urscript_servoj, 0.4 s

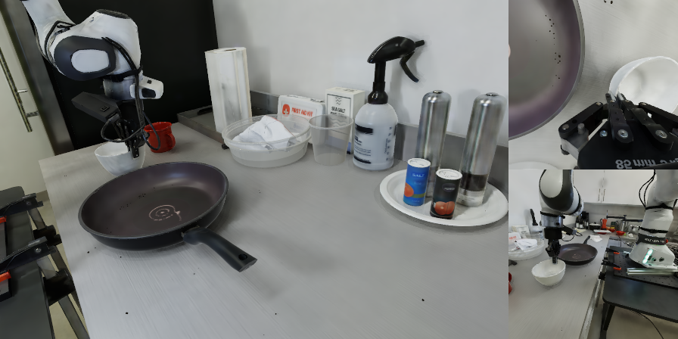R joints -2 25 19 -139 12 162 -14, 449 173 78, -6 20 -98, -28 94 21, 5. Camera 260 -673 390, 50 75 -44, 80 -59 -9
servoj([-0.0408, 0.4448, 0.3240, -2.4287, 0.2118, 2.8350, -0.2385])
rq_move(240)

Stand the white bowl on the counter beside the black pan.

servoj([-0.0225, 0.4791, 0.3018, -2.4104, 0.1927, 2.8527, -0.2358])
rq_move(242)
